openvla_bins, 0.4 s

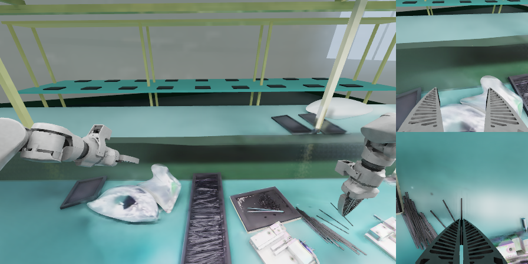R 599 332 661, 0 89 45, 100 -3 6, 2. L -320 122 693, 10 30 95, 99 5 -11, 109. Base. Camera 643, -1 -89 -45

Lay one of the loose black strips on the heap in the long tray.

122 112 123 128 128 128 1 128 128 128 128 128 128 231 128 128 128
